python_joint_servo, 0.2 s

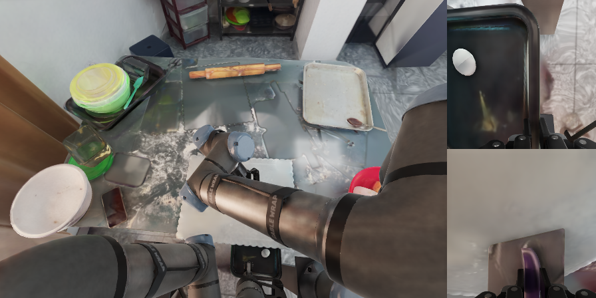R joints -28 -108 -114 -89 91 17, 266 -59 51, -33 -57 -75, 72 -67 18, 19. L joints -164 -104 -152 -12 100 16, 0 -45 -46, 17 0 -98, -98 0 -17, 12. Camera 70 4 773, 47 9 -88, 9 -99 -5
right.servo_j([-0.495, -1.885, -1.993, -1.547, 1.591, 0.303])
right.gripper.move(0.019)
left.servo_j([-2.868, -1.815, -2.646, -0.204, 1.744, 0.272])
left.gripper.move(0.012)

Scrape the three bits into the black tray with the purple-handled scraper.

right.servo_j([-0.533, -1.844, -2.044, -1.522, 1.649, 0.376])
right.gripper.move(0.000)
left.gripper.move(0.000)
